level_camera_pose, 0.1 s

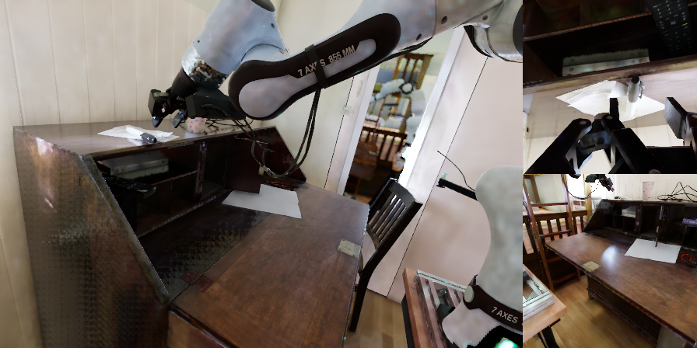R -213 120 618, -53 74 42, -64 -3 -77, 48. Camera 434, 5 33 94, 99 -16 0
R447530404447574542436497423048

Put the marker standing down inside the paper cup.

R439536409446572544437499423048
